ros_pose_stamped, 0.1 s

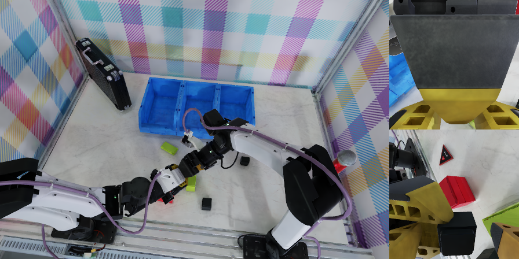R 186 -2 128, -33 65 -68, 60 -41 -68, 72. L 175 11 131, 68 -68 -27, -73 -64 -25, 31. Camera -128 -44 833, 57 4 -82, 10 -99 2
right_pose: {position: {x: 0.1865, y: -0.0022, z: 0.1282}, orientation: {x: -0.839, y: -0.370, z: 0.023, w: 0.398}}
right_gripper: {position: 0.0715}
left_pose: {position: {x: 0.1747, y: 0.0111, z: 0.1314}, orientation: {x: 0.690, y: -0.397, z: 0.585, w: 0.157}}
left_gripper: {position: 0.0309}

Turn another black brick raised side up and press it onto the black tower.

right_gripper: {position: 0.0384}
left_pose: {position: {x: 0.1747, y: 0.0111, z: 0.1314}, orientation: {x: 0.690, y: -0.396, z: 0.586, w: 0.157}}
left_gripper: {position: 0.0238}
